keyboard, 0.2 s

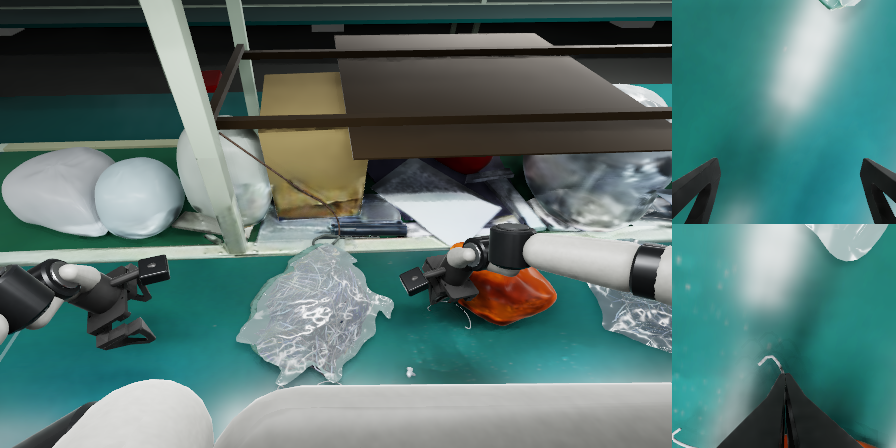R 216 626 383, -17 98 -5, -31 -1 95, 0. L -345 554 304, 28 95 14, 43 0 -90, 89. Base. Camera 672, 0 71 70, 100 0 0

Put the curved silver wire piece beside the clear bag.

R> a8 r2 s14 x1
